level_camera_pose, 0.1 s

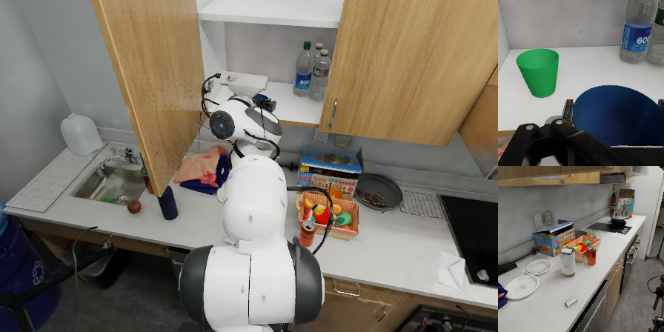R 31 489 875, 28 31 91, 96 0 -29, 81. Camera 1122, 0 67 74, 100 0 0
R508622469528531591596500471081

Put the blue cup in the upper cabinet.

R511623478528531591596500471041
